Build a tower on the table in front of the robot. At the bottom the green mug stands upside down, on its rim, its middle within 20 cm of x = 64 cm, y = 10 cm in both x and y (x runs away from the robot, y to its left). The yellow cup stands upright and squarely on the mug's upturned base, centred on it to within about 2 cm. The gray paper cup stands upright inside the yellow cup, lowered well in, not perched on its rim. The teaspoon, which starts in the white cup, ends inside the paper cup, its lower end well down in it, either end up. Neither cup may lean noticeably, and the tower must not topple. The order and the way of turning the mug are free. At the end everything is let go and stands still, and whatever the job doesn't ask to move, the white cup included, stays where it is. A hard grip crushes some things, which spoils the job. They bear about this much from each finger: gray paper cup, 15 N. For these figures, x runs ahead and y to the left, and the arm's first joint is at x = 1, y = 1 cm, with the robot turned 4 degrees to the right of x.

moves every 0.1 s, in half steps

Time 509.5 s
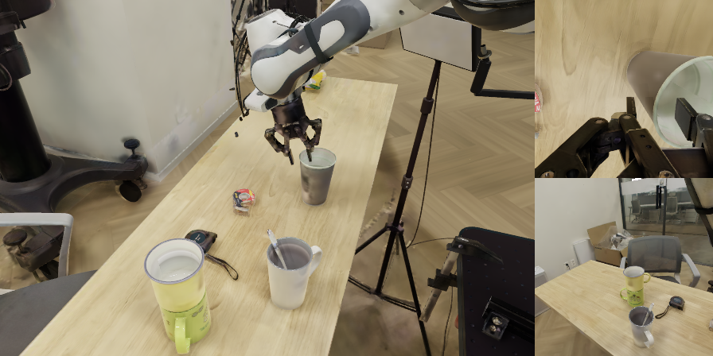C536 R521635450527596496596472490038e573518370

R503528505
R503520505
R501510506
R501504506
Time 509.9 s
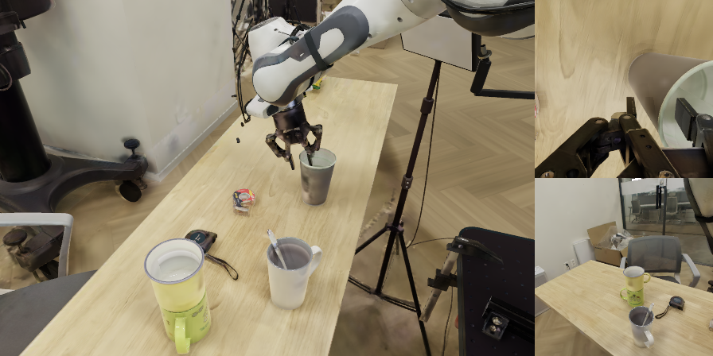C536 R521638450527596496596473490038e573520371

R501502506504502501470
R501502506504502501470
R499502504504502501473
R499502504504502501482
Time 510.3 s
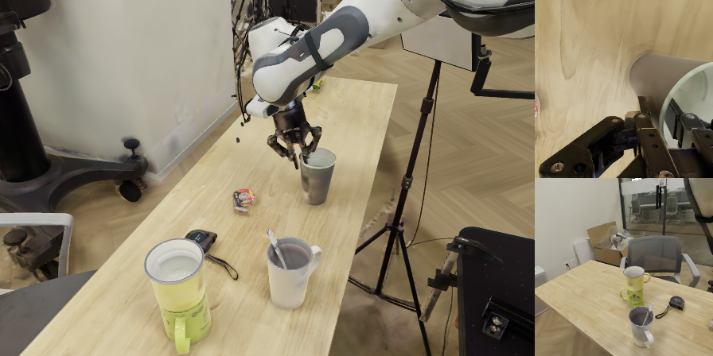C536 R521638451527596496596473490013e573520371

R500502503503502500490
hold
R504502501
R504500501
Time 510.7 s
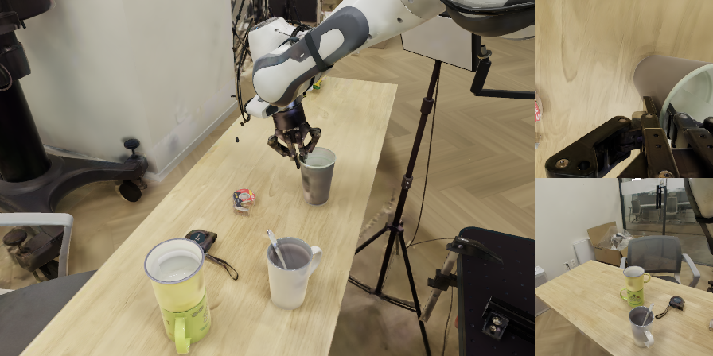C536 R521638451527596497596473489007e573520371

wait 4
R505500497
R508498496
R514498496
R517496495
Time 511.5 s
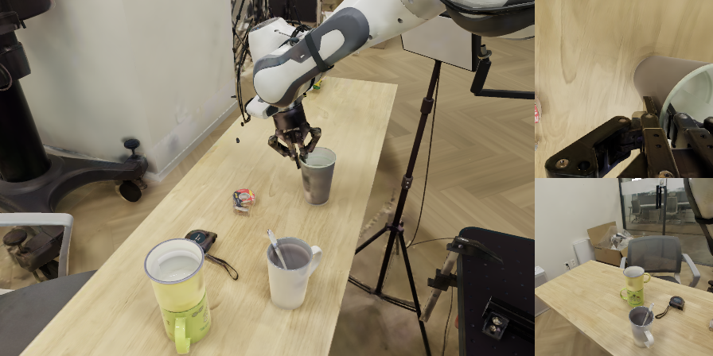C536 R521638452527596497596473489007e573520371

R521494494
R523492493
R525490492
R523486490
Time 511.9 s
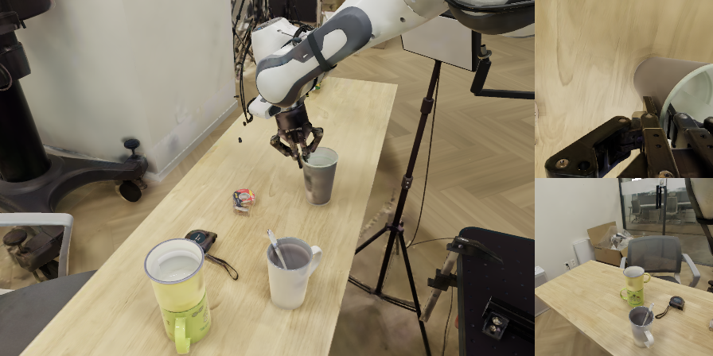C536 R523638452527596497596473488007e573519371

R519480489
R513474490
R509474492
R506478492
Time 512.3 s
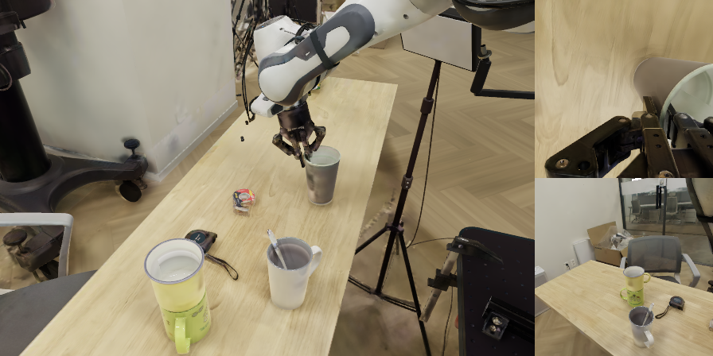C536 R524637452527596497596473488007e574518371

R508482491
R508486491
R508486491
R506486492
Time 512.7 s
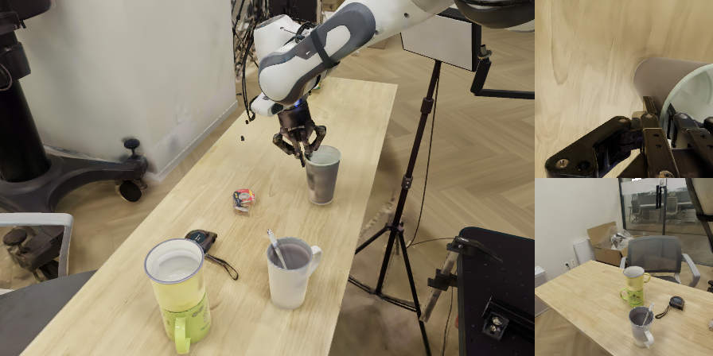C536 R524636451527596497595473488007e574517371

R506486492
R505488494
R504494495
hold
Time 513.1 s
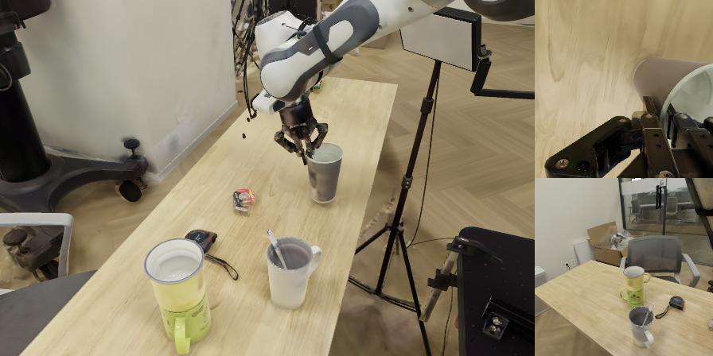C536 R525634451527596497595472488007e575516370

hold
R497504500
R496504502
R496502502
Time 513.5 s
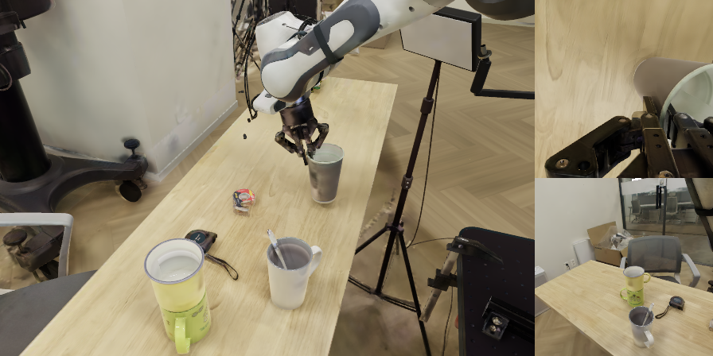C536 R525634450527596497595473489007e575515370

R496502502
R496502502
R494502501
R494502501
R494502501
R494502501
R496502502
R496502502
R496502502
R496502502
R496502502
R496494502
R497484503
R491460492500506500500
R486438479500510500500
R472408452498524499500
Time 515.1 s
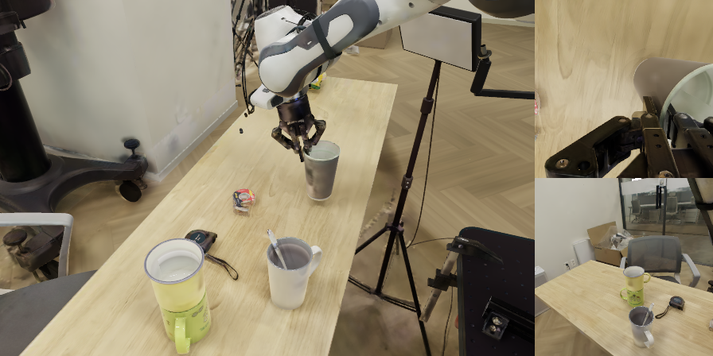C536 R522631451525597497596475487007e575514369

R462384426500538497500
R445376396498554496500
R436376376499564494500
R431388359499570494500
